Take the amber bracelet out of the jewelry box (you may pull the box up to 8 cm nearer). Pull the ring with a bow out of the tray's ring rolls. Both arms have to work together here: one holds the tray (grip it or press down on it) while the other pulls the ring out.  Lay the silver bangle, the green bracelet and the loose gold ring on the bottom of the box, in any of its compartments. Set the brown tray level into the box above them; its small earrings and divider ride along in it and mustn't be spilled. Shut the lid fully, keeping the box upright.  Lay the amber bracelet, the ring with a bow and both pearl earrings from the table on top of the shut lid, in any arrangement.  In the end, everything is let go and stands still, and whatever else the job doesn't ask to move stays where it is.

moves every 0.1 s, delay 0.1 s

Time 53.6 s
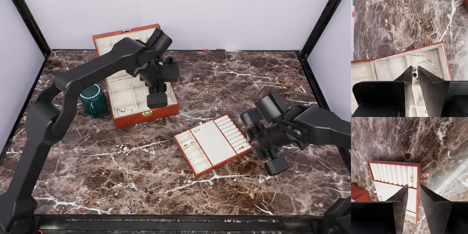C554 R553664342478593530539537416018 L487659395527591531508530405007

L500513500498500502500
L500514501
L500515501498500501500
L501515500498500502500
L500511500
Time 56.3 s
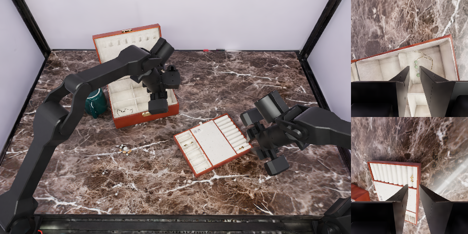C554 R553664342478593530539536416018 L487666395524593528507527404016

L500484499501500499500
L500485500501500499500
L501491500
L500491500501500499500
L499488499
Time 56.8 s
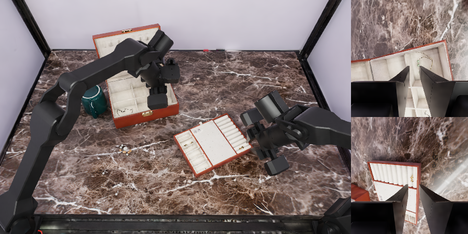C554 R553664342478593530539536416018 L487660395525592530507529404016

L500485499502501499500
L499488500
L500494500
hold
hold
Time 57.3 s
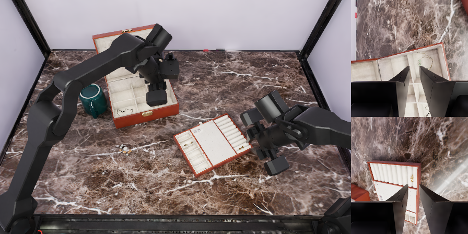C554 R553664342478593530539537416018 L487655395527591531508530405016

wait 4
L505504487498502502500
L517513451493510506500
L526524407487519513500
L522529377484525518500
L506526373485526519500
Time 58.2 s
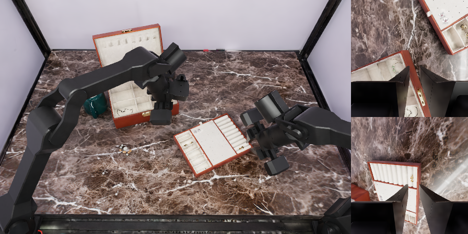C554 R553664342478593530539537416018 L494661370519597516487519403016

L491520392489522518500
L488512431493515512500
L492505472497506505500
L498500497
hold
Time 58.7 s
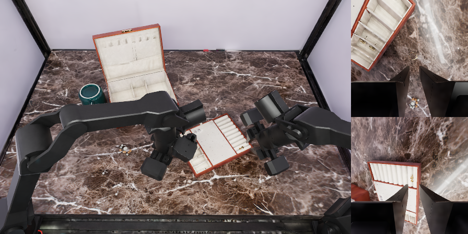C554 R553664342478593530539537416018 L490667333500600500460500409016

hold
hold
hold
L500509500
L501525499
L501529498
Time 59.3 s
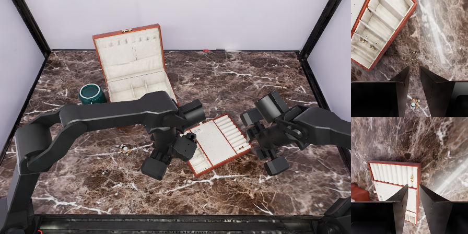C554 R553664342478593530539537416018 L491671333500600500460500409016

L500517499
L501503500
hold
hold
hold
L503501499500500500518
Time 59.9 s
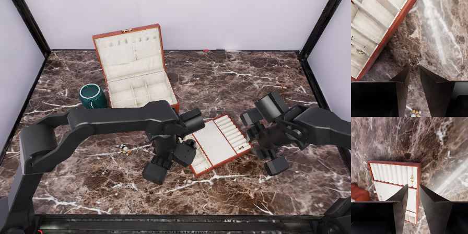C554 R553664342478593530539537416018 L491676333500600500459500409016

L506502498500500500518
L506505498500500500508
L504506498
L502508499
L501509499
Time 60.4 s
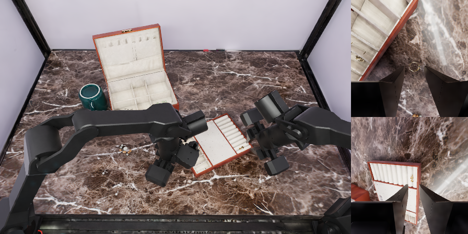C554 R553664342478593530539537416018 L493677332500600500459500409034

L500507500
L500502500
L500501500500500500495
L500500500500500500495
L499500500500500500492
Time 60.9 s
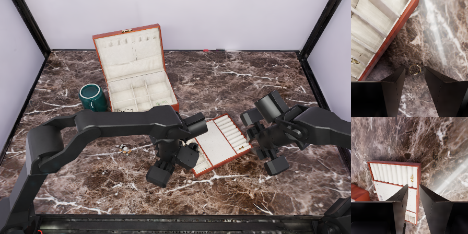C554 R553664342478593530539537416018 L493679332500600500459500409026

L500501500500500500492
L500500500500500500492
L500500500500500500492
L500500500500500500495
L500500500500500500493
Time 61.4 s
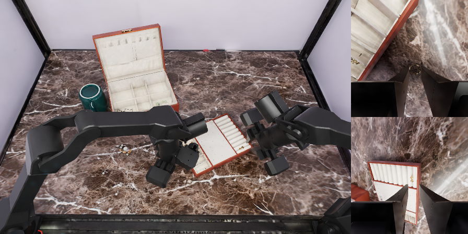C554 R553664342478593530539536416018 L493679332501600500459500409017

L500500500500500500493
L500500500500500500495
L499500500500500501495
L499494500500500500506
L500488500
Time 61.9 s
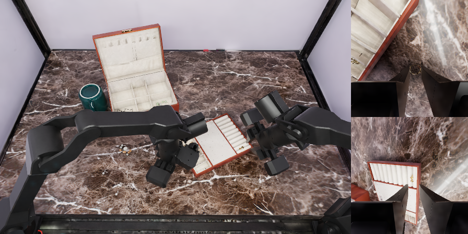C554 R553664342478593530539536416018 L492679332500600499459499409016

L500484500
L501485500
L500486500
L500486500
L500484500
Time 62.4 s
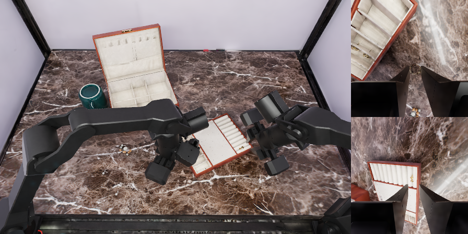C554 R553664342478593530539536416018 L493672332500600500459500409016

L500486500
L500492500
L500497500
hold
hold
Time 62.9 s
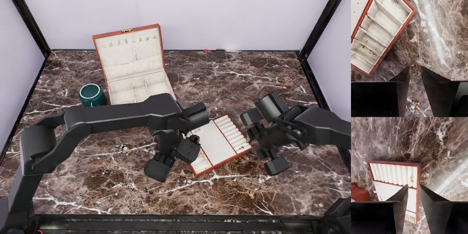C554 R553664342478593530539536416018 L493668332500600500459500409016

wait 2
L500498508501497500500
L497494530501490498500
L490488558502480495500
L479484581503472494500
L468481592504468493500
L457480592505468493500
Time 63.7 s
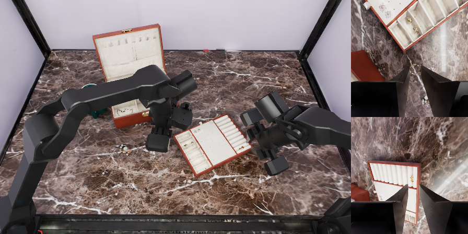C554 R553664342478593530539536416018 L486662362507600506494506400016

L451482582505470494500
L455486563504476495500
L470492538502485497500
L488497515501494499500
L499500502
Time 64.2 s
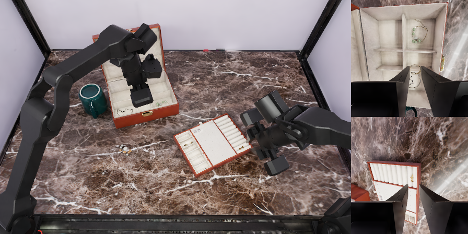C554 R553664342478593530539536416018 L469657390510598514530511405016

hold
hold
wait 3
L500506500
L500511500499500501500
L501515500
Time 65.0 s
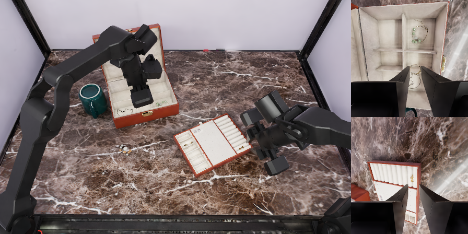C554 R553664342478593530539537416018 L469659389510598514529510405016

L500516500498500501500
L500512500
L500511500
L501513501499500501500
L500516501
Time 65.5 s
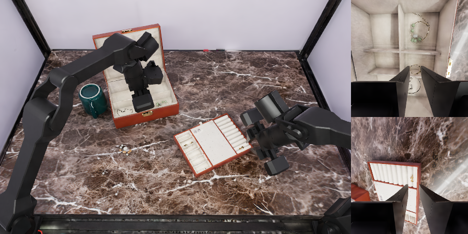C554 R553664342478593530539537416018 L469665389509599512529509405016

L500515500
L500513500499500500500
L500512500
L501514500499500501500
L500514500
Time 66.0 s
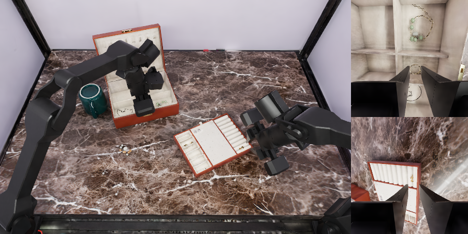C554 R553664342478593530539537416018 L469672389508599511529508405016

L500512500
L500507500
L500504500
L500501500500500500514
L501500500500501500510
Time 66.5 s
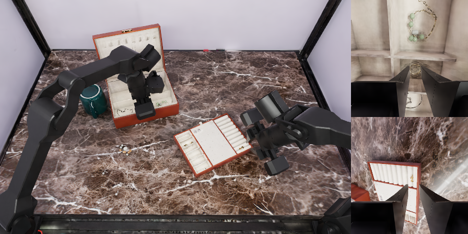C554 R553664342478593530539537416018 L469675389507599510529508405020

hold
L500500500500500500495
hold
hold
hold
